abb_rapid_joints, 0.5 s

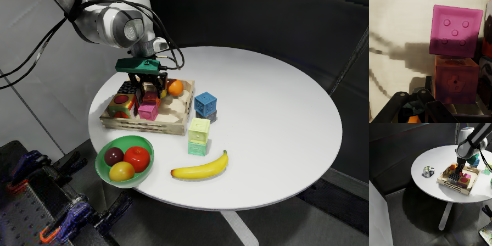R joints 8 41 0 -109 -1 149 -18, 610 78 58, -3 -1 -100, -45 89 1, 63. Camera 214 -417 498, 55 47 -69, 62 -79 -4
MoveAbsJ [7.6,41.0,-0.4,-109.1,-1.1,148.7,-17.8], vmax, fine, tool0;
g_MoveTo 62.6;

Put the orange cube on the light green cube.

MoveAbsJ [6.9,41.7,0.3,-109.9,-0.9,151.8,-19.2], vmax, fine, tool0;
g_MoveTo 62.4;
